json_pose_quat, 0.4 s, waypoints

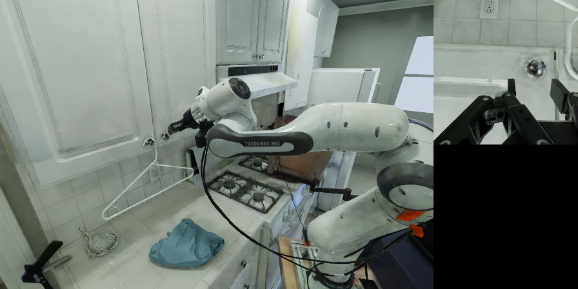R 603 -130 535, 73 -45 -52, 50 87 -4, 44. Camera 329 567 777, 15 -91 -38, -99 -16 0
{"arm": {"position": [0.603, -0.130, 0.535], "rotation": [0.469, 0.215, 0.844, -0.146], "gripper": 0.044}}

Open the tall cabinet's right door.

{"arm": {"position": [0.603, -0.117, 0.531], "rotation": [0.468, 0.226, 0.846, -0.122]}}
